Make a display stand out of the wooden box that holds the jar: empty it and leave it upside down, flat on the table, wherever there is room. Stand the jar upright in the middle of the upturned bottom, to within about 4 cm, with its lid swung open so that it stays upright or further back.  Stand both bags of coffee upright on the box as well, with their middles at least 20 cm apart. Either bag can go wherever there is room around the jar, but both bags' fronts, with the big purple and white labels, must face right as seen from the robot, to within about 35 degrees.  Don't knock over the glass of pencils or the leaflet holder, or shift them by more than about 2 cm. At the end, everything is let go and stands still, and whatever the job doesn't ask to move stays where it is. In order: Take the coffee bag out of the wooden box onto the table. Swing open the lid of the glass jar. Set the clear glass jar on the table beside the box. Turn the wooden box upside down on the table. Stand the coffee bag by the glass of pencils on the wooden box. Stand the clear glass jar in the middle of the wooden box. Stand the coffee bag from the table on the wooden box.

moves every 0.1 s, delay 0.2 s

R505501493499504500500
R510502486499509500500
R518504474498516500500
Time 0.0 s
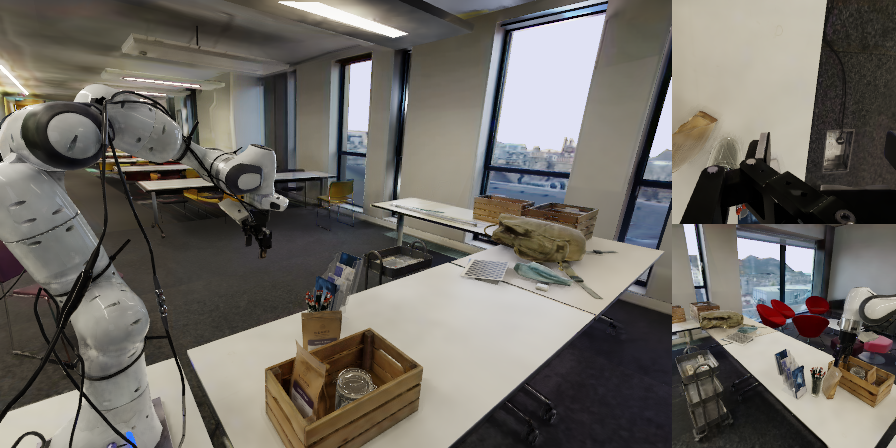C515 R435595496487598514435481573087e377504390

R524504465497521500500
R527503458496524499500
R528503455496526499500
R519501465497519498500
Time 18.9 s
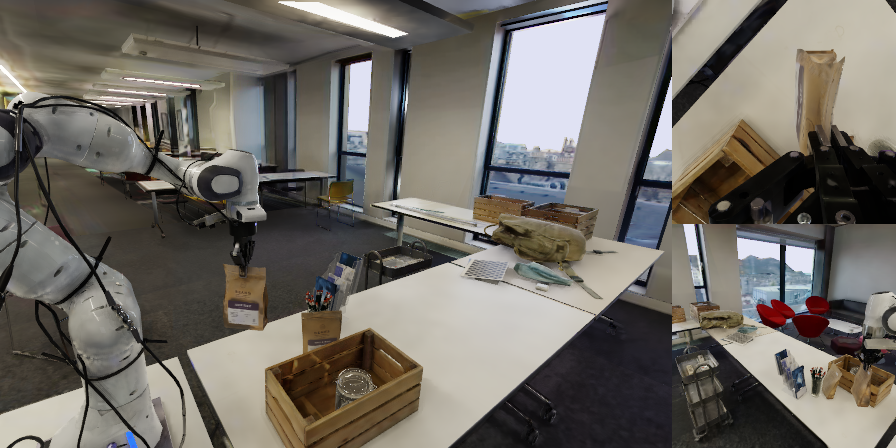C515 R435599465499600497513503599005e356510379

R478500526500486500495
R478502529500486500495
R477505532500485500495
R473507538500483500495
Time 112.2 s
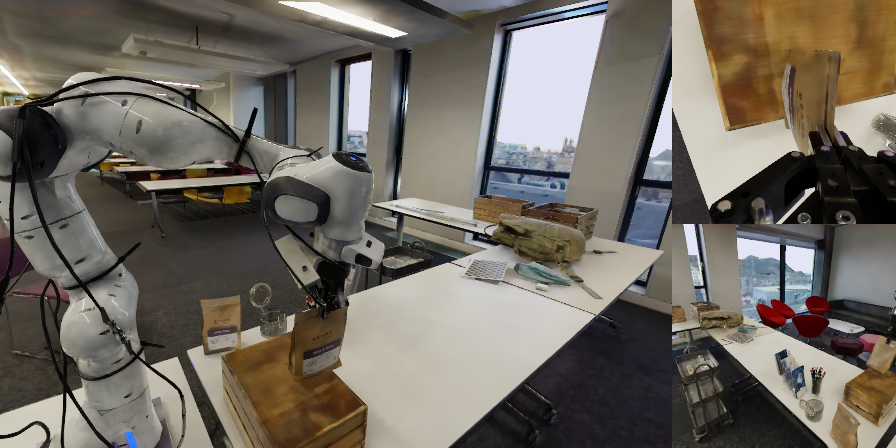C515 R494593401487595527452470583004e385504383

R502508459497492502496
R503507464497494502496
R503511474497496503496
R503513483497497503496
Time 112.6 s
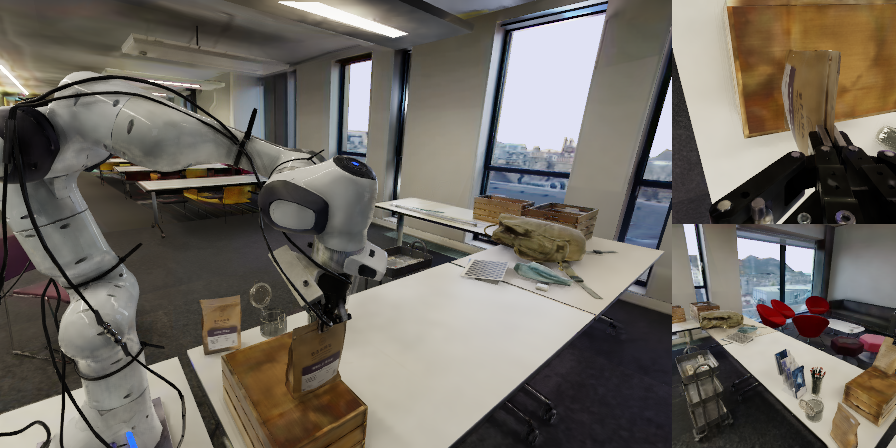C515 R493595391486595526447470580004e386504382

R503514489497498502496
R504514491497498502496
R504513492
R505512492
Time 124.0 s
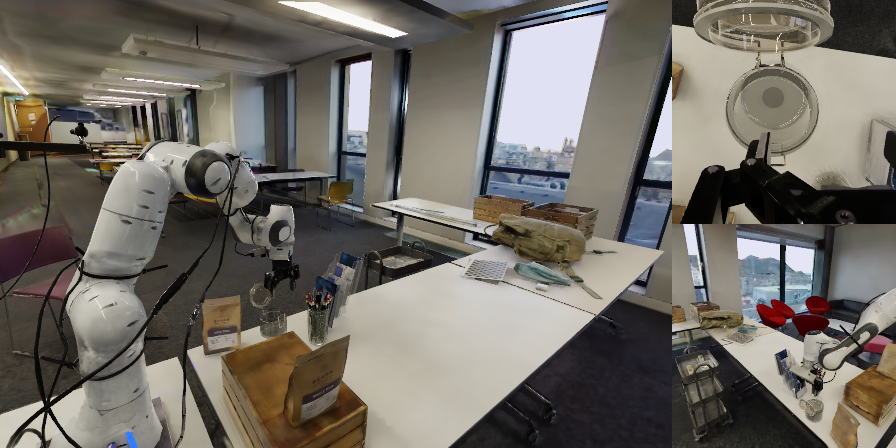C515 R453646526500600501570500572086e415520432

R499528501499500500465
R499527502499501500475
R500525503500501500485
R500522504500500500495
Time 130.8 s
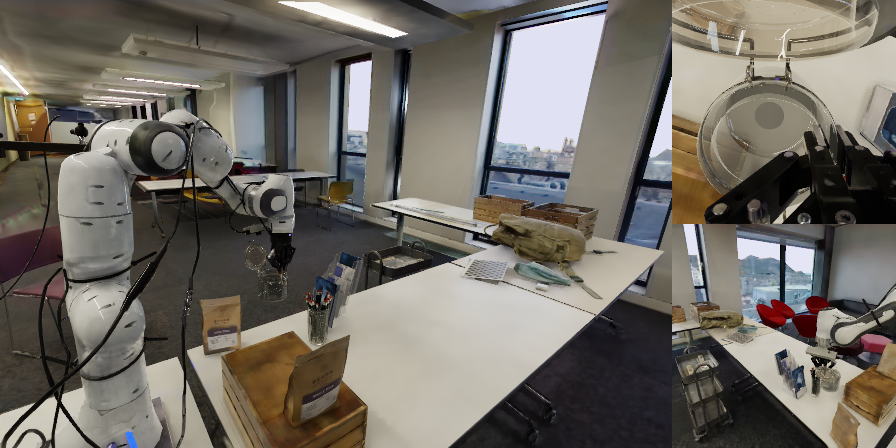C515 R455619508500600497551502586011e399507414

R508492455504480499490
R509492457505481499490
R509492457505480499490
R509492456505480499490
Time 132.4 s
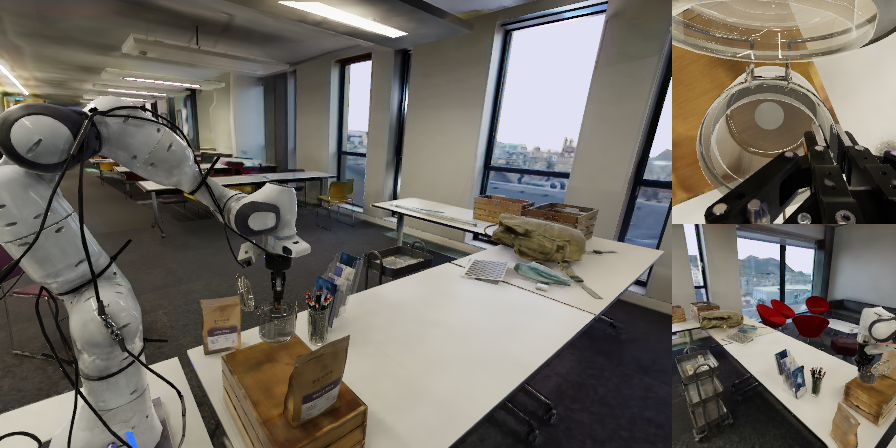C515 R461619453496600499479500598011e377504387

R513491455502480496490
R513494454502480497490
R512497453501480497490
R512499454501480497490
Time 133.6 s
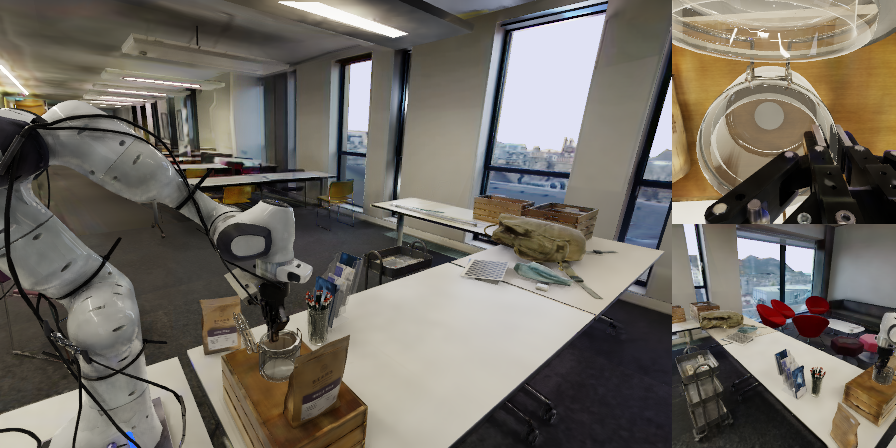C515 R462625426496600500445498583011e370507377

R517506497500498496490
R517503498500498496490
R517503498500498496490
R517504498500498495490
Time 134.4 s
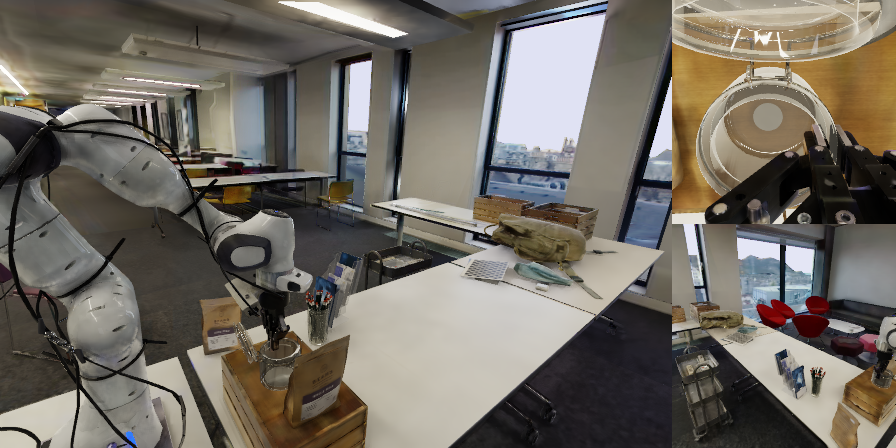C515 R462630426496600500444498583011e373506379

R515499497500498496490
R515499497500498496490
R513499498500498497490
R510499498
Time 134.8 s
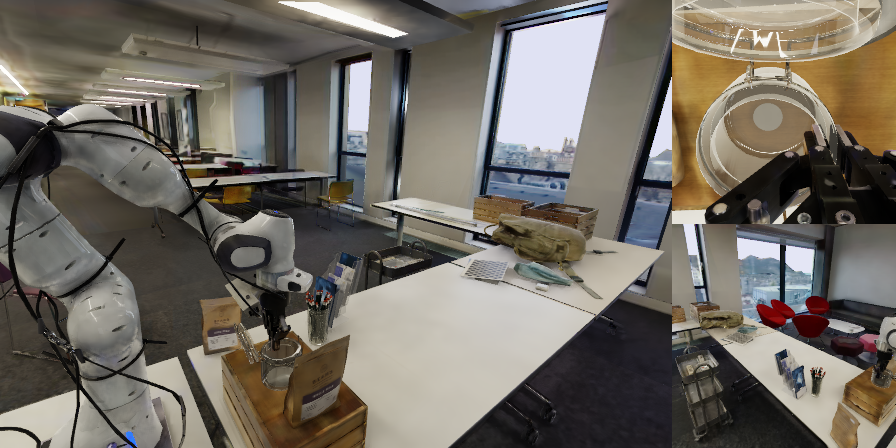C515 R463631426497600500444498583011e373506379

R506499499
R504499500
R502499501
hold
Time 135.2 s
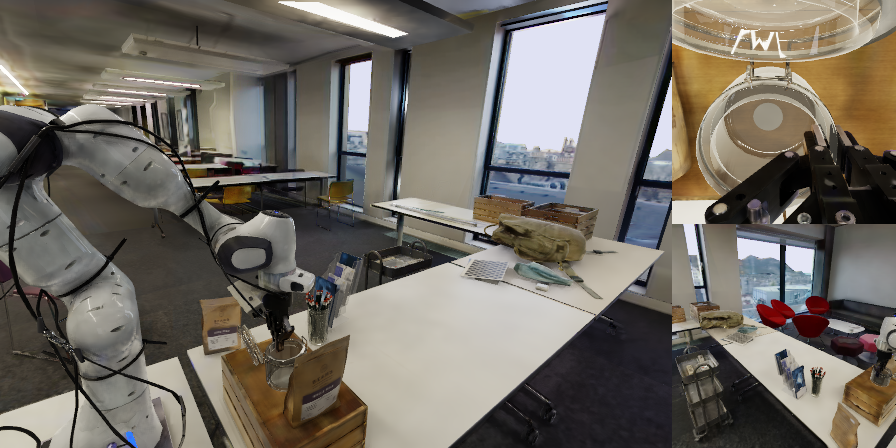C515 R466631425499600501443499582011e373506380

hold
hold
hold
hold
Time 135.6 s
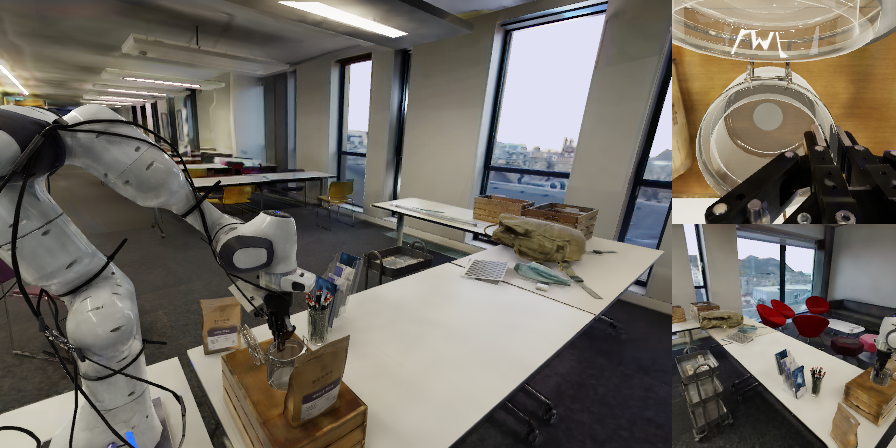C515 R466631425500600500442500582011e374505381

hold
R499499500500501500540
R499499500500501500540
R499498500500501500540
R497500500500501501540
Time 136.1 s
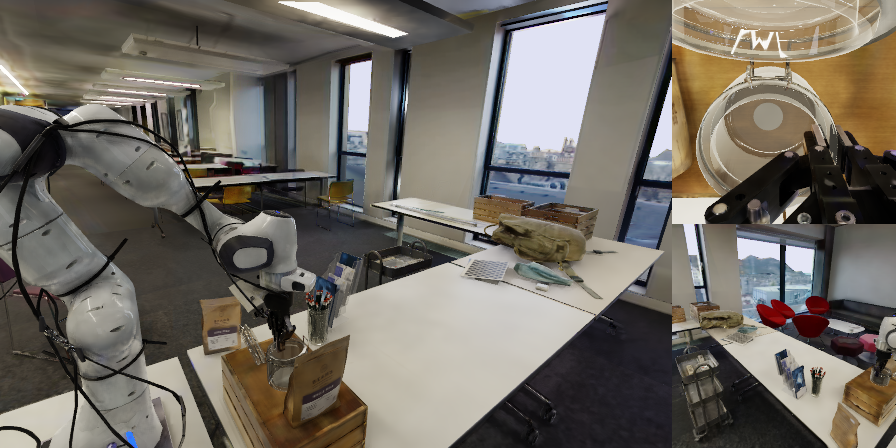C515 R467630425500600500442500582016e374505381

R495488499500501501540
R495475499500501501540
R493453502500501501539
R490435505500501501529
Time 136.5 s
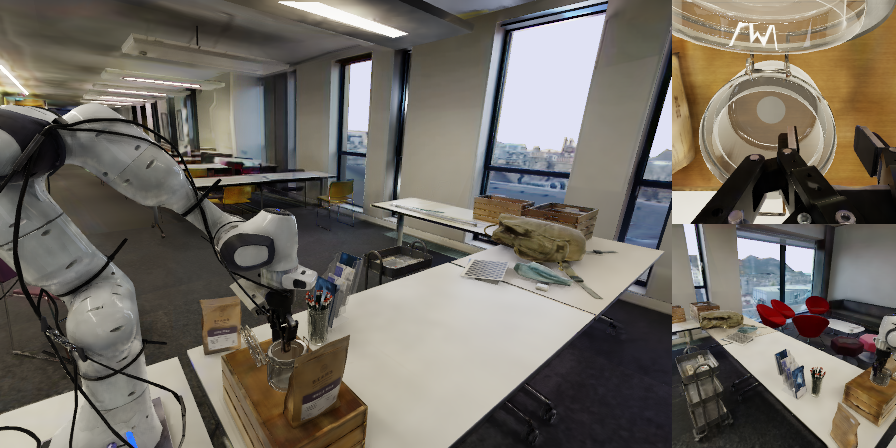C515 R467629426500600500442500582053e373506380

R481443515500503500520
R472457525501504500510
R464474533501505501500
R469488527501504502500
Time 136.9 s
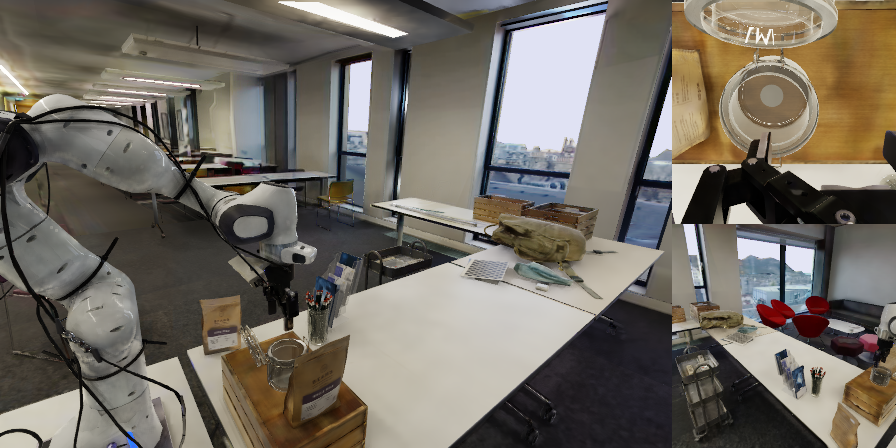C515 R466613427501600499443502582087e365508376

R468497529501504502500
R466502531501505503500
R461505536501505503500
R466505530501504502500
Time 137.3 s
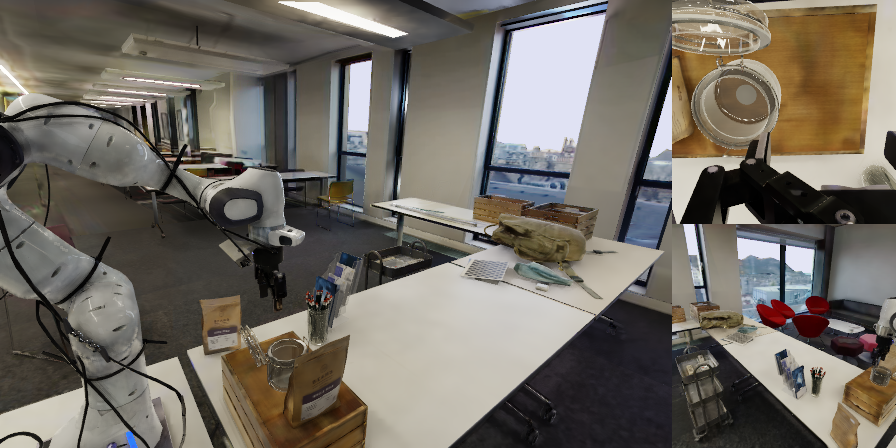C515 R459607436502600499446502584087e360510374

R465505530501505502500
R463505530501505502500
R460505534501506502500
R465504527501505502500
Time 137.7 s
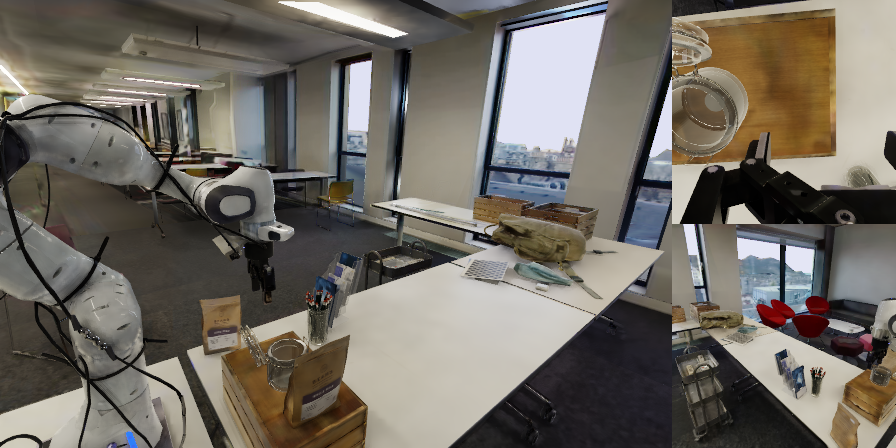C515 R451607445502600498449503586087e359510374

R465505528501505502500
R464505529501505502500
R462505533501505502500
R468505528501504502500
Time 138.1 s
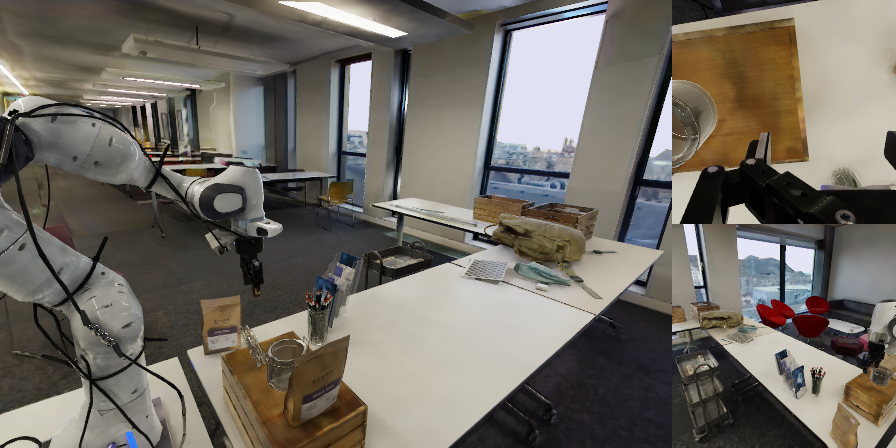C515 R442608454503600498453503588087e359511374

R468505530501505502500
R468506533501505503500
R466507539501506503500
R472507534500505503500
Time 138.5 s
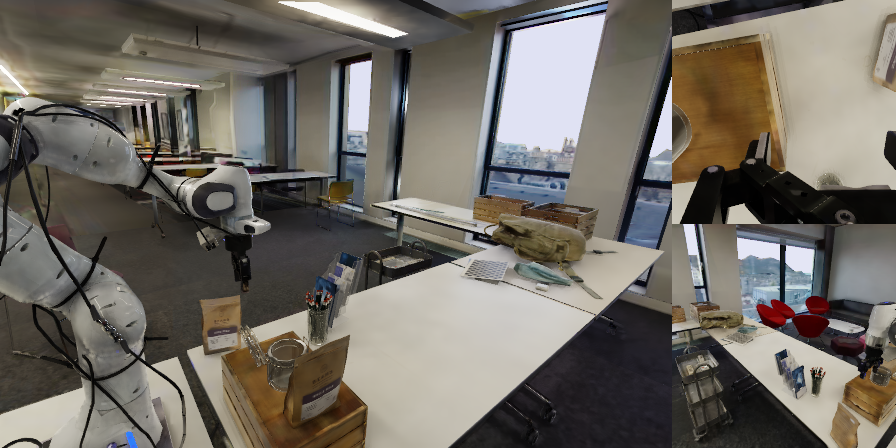C515 R433609462503600498456503590087e358511374

R472510536500505502500
R471512538501505502500
R468515541501506502500
R472513535501505503500
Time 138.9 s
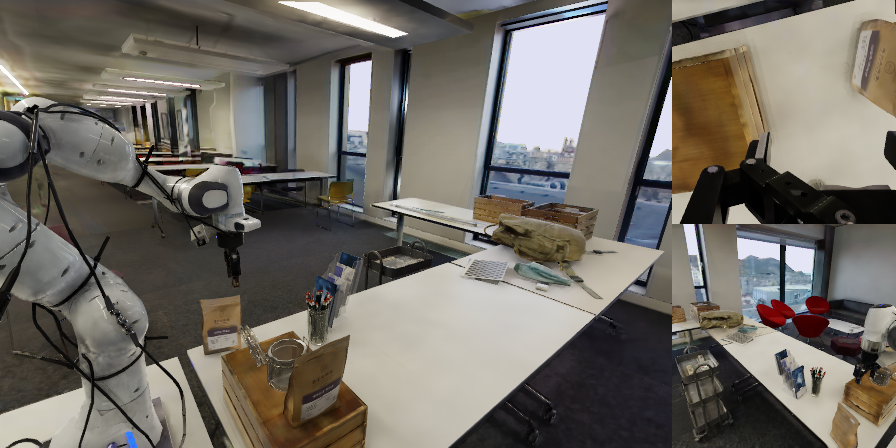C515 R425610471503600497459504591087e360510377

R473515534501505503500
R475515532501505503500
R476516531501504503500
R477515528501504503500
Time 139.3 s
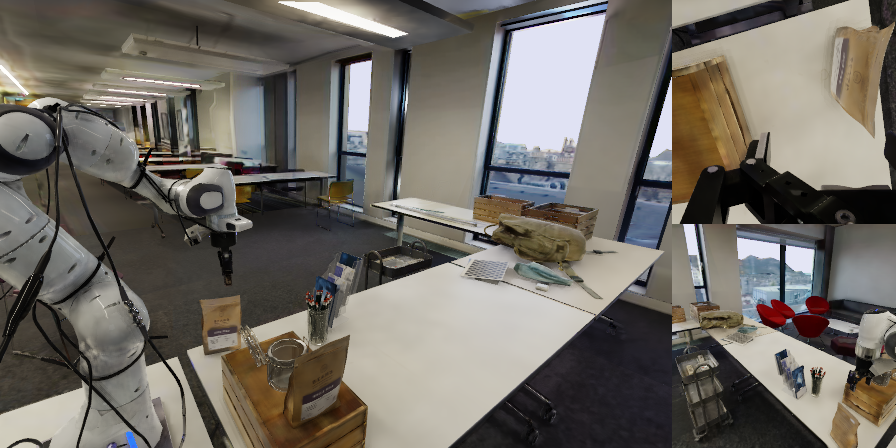C515 R417613479503600496463505593087e363508381

R479513525501504503500
R485510519501503503500
R487509516502503503500
R488509514502503503500
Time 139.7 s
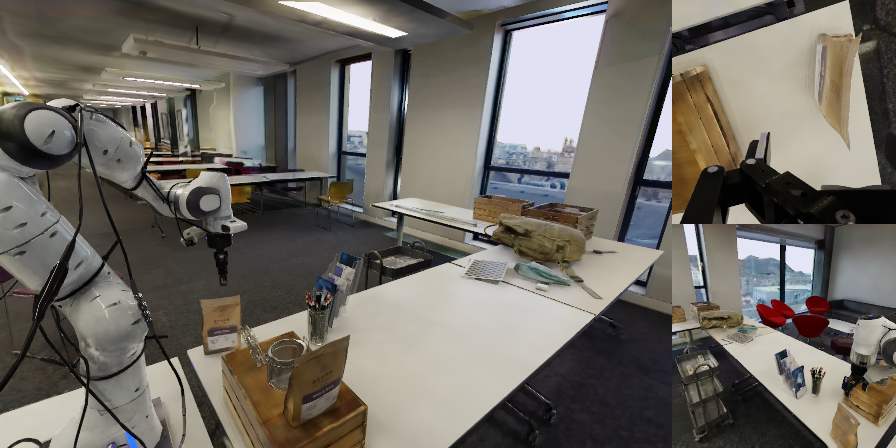C515 R412616485503600496465505594087e366506386

R488509513502503503500
R488509513501502502500
R488508513501502502500
R488508513501502502500
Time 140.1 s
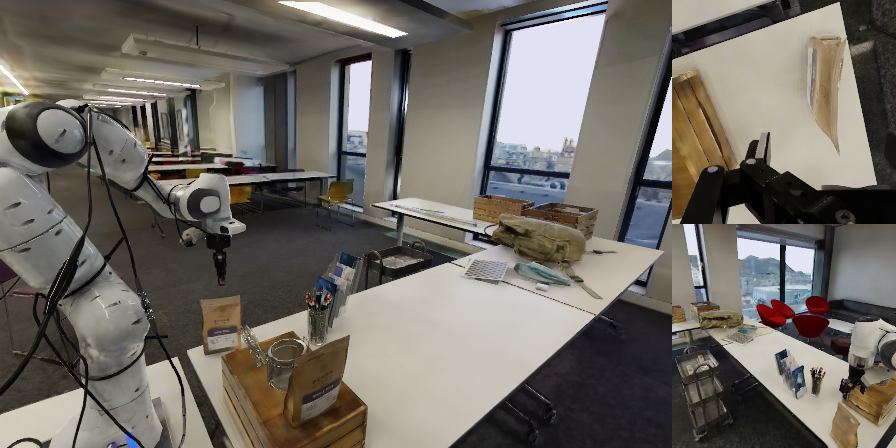C515 R410617488503600496466505594087e367506388

R489508512501502502500
R492507510501502502500
R493506508501502502500
R495505506501502502500
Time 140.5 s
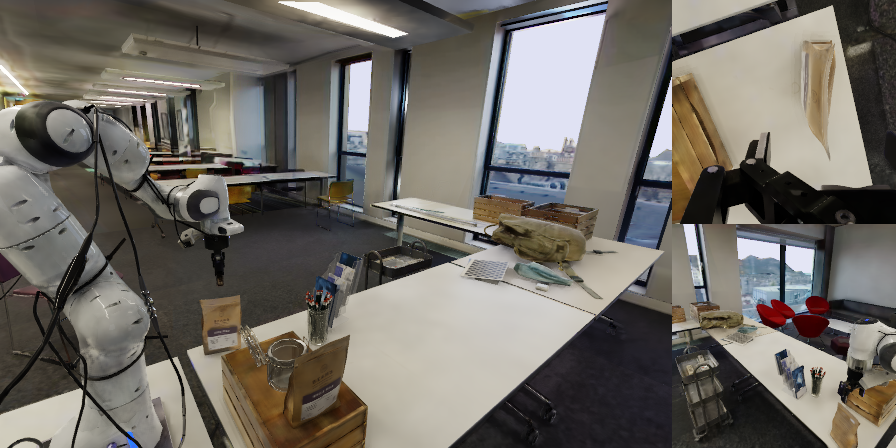C515 R408619490503600496467505594087e368506390

R495504506
R496503505
R496503505
R496503504
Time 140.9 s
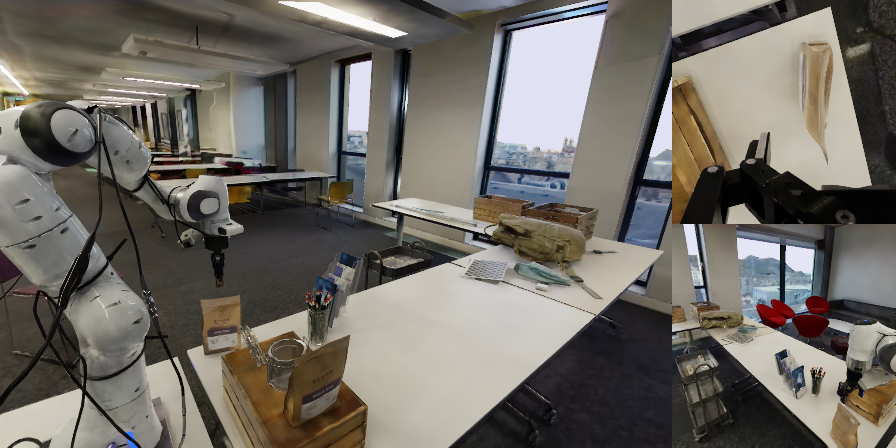C515 R408619491502600496467505594087e369505390

R496503503
R497501502
hold
hold
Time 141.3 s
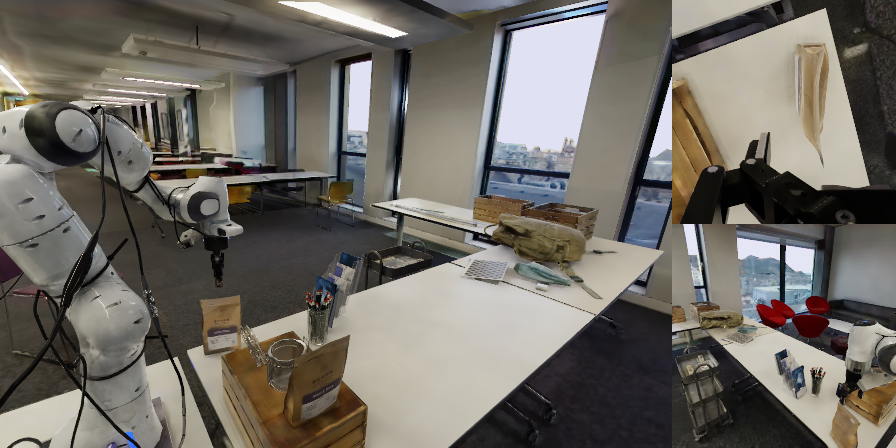C515 R407620492502600496468504595087e369505391

hold
hold
hold
hold
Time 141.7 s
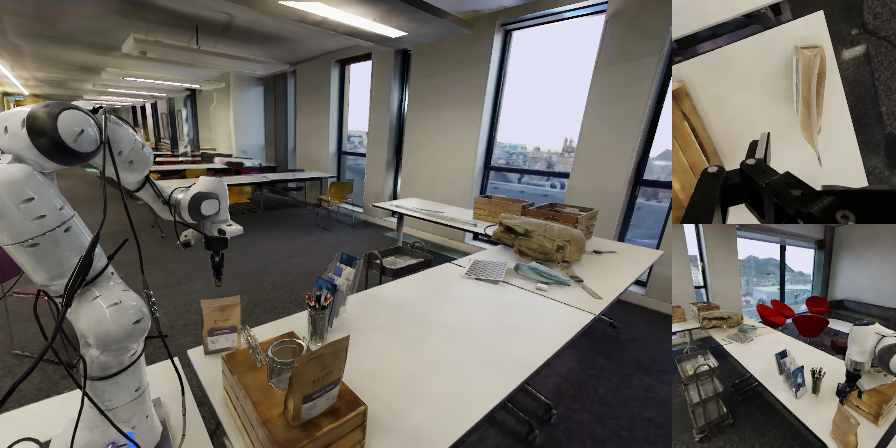C515 R407620492501600497469503595087e370505391

R500513499500498500460
R500525498500497500460
R500525498500498500460
R501530496500498500465
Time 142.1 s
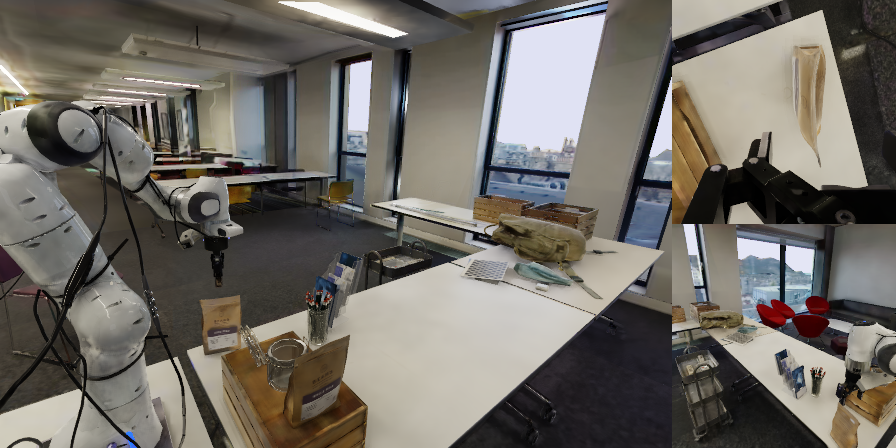C515 R407621492501600497468503595080e370505392

R501529496500497499475
R501528496500497499485
R501526496499497498495
R502520496499497498500
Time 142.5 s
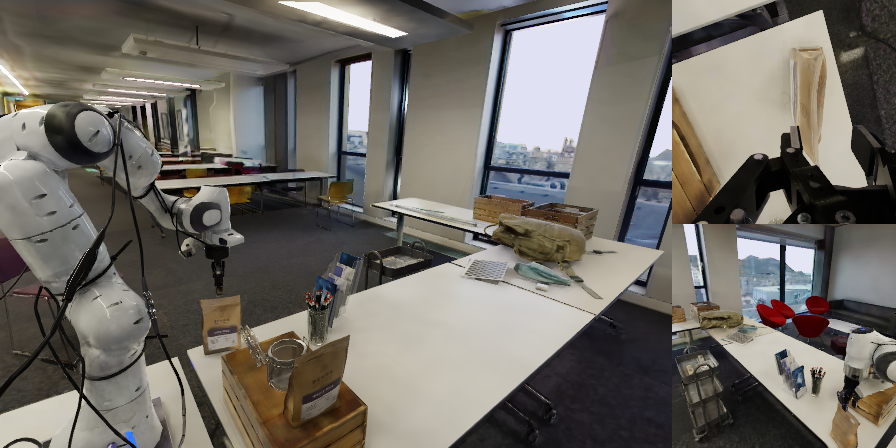C515 R406628493499600498468502595042e373505395

R504517496499498498500
R505514496
R505513496499499497500
R506513495499499497500
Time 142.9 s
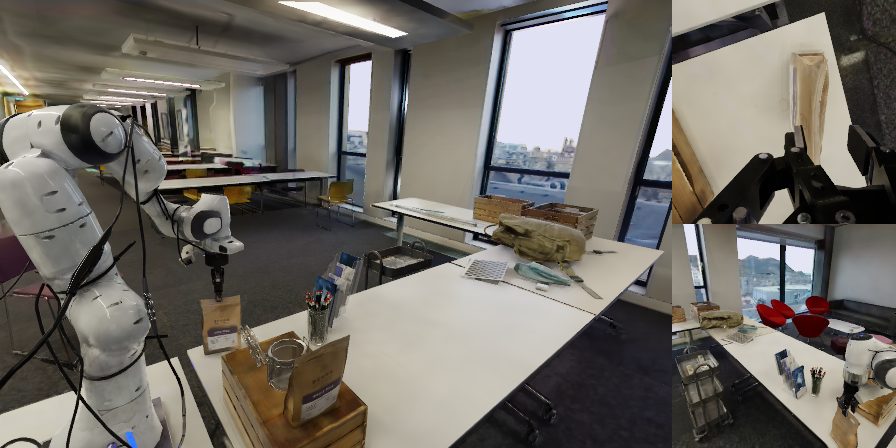C515 R405633493498600498467502594039e376504399

R506514495499499497500
R506514495499499497500
R506511495499499497500
R506508495
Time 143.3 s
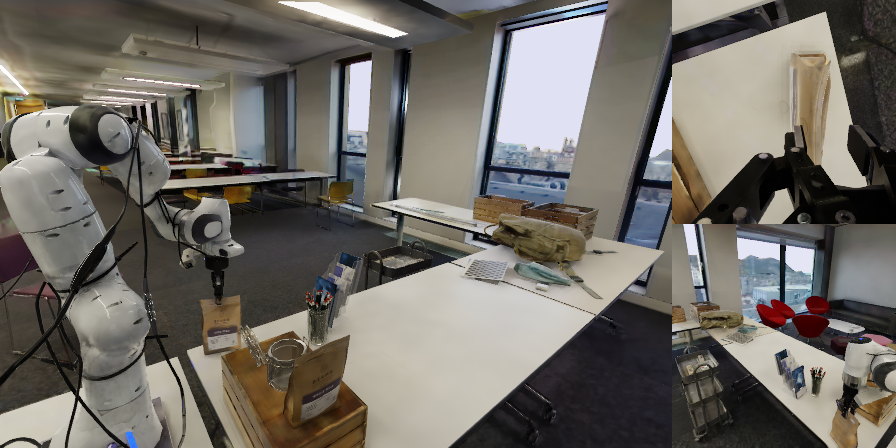C515 R405636493498600497467502594039e378504401

R506505495
R506503495500499497500
R504503496
R503501497
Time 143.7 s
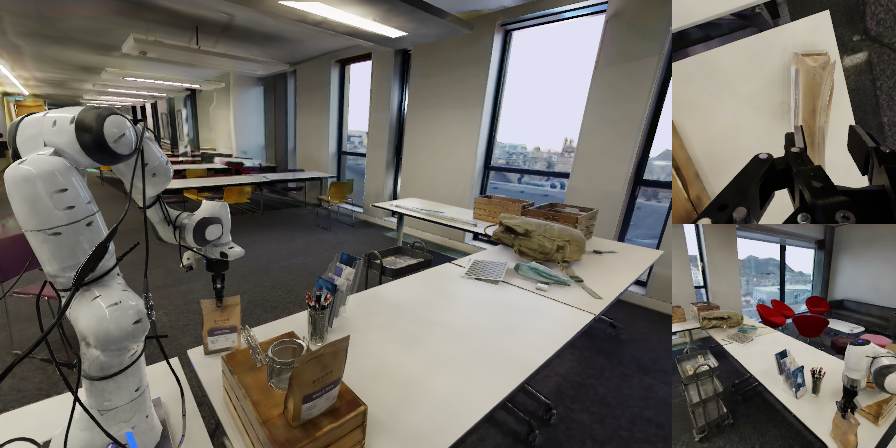C515 R406638492499600497466503594039e379504402

R502500498
R501499499
R501498499
R500498499
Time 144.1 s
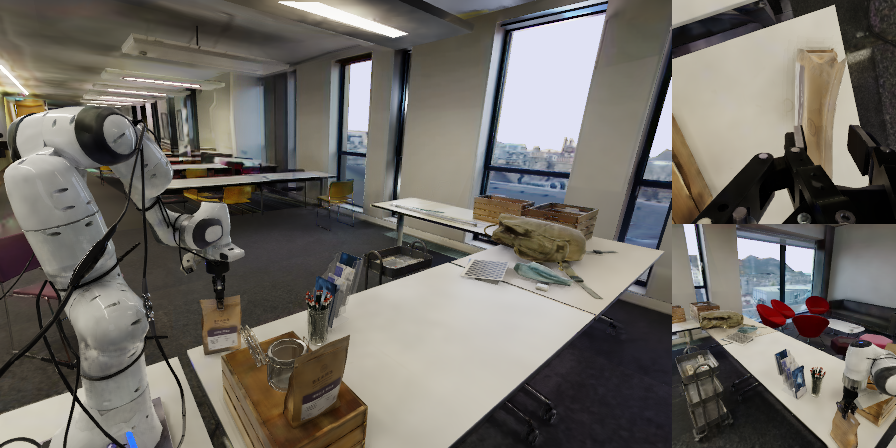C515 R407639492501600497466503594039e378504402

R500498499
hold
hold
hold
hold
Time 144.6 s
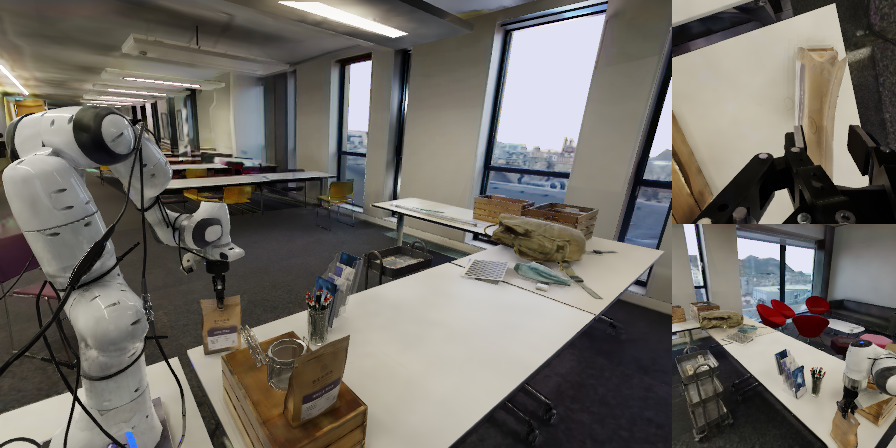C515 R407639491501600497466503594039e378504402

hold
hold
R499500500500500501460
R499500500500500501460
R499500500500500501463
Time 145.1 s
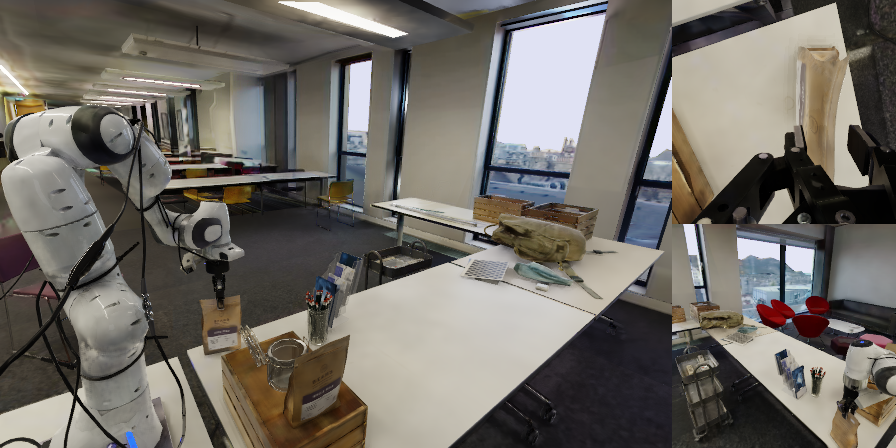C515 R407639491501600497466503594038e378504401

R499500500500500501473
R499500500500500501483
R499500501500500501492
R499500501500500501495
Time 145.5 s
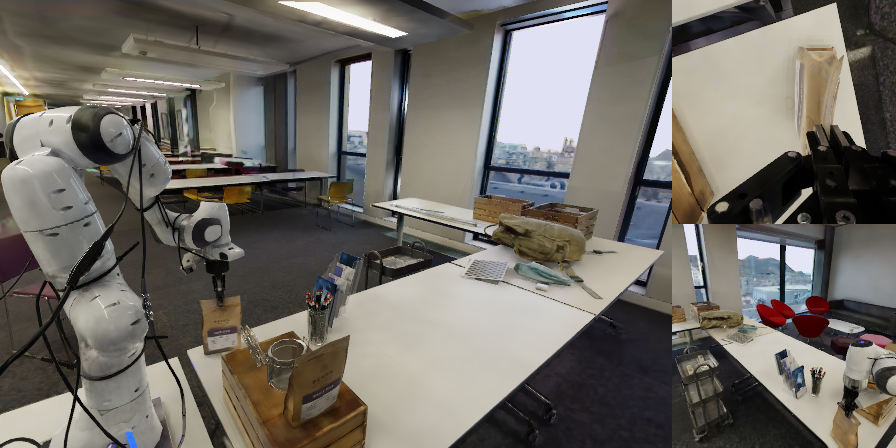C515 R407639491501600497466503594006e378504401

R499500501500500500495
R499500501500500500495
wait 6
R499489501
R499478501
R500458501
R502440500
R503423500
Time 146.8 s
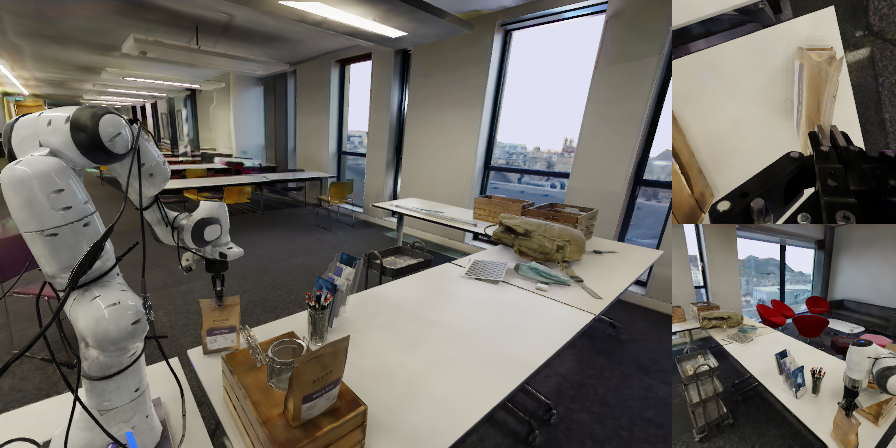C515 R406637491501600497466503594005e376504400

R503414498
R503410496
R503411494
R516424480500497500495
